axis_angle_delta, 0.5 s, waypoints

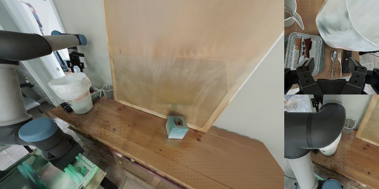R 440 337 312, -33 -32 -89, -94 2 34, 65. Camera 2 -562 639, 74 34 -58, 45 -89 5

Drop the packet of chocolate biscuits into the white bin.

position: 6.8 -0.8 -13.5; rotation: -0.19 -0.98 0.07 14.7; gripper: 6.5
